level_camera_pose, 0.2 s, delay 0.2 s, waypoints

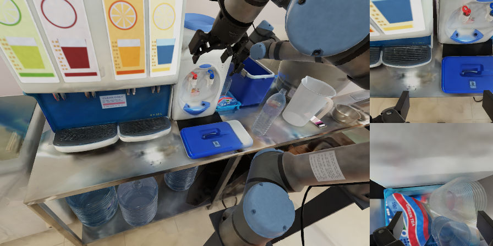R 332 511 1029, -40 91 5, -22 -16 96, 87. L 98 228 509, -16 88 45, 95 1 32, 87. Camera 765, 9 69 72, 99 -12 0
R583628507460591505478484596087 L524557377484588545595501532087

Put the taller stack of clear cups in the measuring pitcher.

R582627513458590507507495600087
